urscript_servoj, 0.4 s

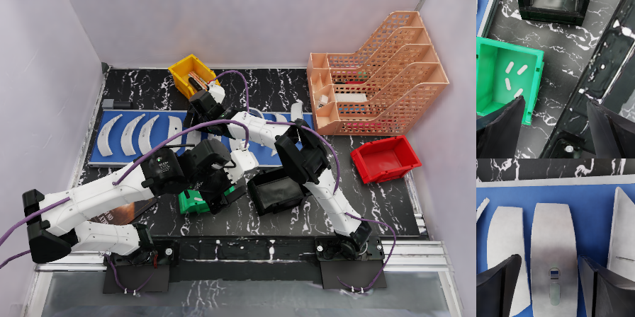R joints 49 138 111 -14 13 52, 427 167 68, 65 40 -64, 6 -87 -48, 57. L joints -66 66 66 -55 0 0, 108 61 205, 25 -53 -81, -91 -42 0, 63. Camera -203 36 946, 49 -2 -87, -2 -100 1
servoj([0.8535, 2.4086, 1.9330, -0.2506, 0.2267, 0.9023]) # right
rq_move(92) # right
servoj([-1.1448, 1.1490, 1.1439, -0.9524, -0.0049, -0.0005]) # left
rq_move(74) # left

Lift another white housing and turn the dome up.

servoj([0.8373, 2.3450, 1.9514, -0.3303, 0.2049, 0.8776]) # right
rq_move(89) # right
servoj([-0.9474, 1.1554, 1.0608, -0.9134, 0.0713, 0.1888]) # left
rq_move(142) # left
